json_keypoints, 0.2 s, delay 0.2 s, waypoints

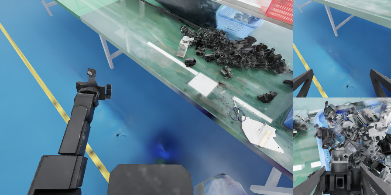R 521 -757 232, 29 -43 -86, -83 -56 0, 59. L 601 269 102, 84 9 -54, 1 -99 -16, 99. Base. Camera 220 26 617, 52 1 -85, 1 -100 0
{"right": {"points": [486.2, -705.2, 335.2, 553.5, -734.6, 232.3, 487.7, -778.9, 232.6]}, "left": {"points": [500.7, 258.0, 166.8, 601.9, 210.2, 93.1, 600.8, 328.0, 111.7]}, "base": [0.0, 0.0, 0.000]}

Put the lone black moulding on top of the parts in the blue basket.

{"right": {"points": [507.4, -713.4, 286.6, 569.7, -744.8, 183.0, 512.3, -783.2, 183.2]}, "left": {"points": [500.7, 257.9, 166.9, 602.0, 210.2, 93.3, 600.8, 328.0, 111.9]}}
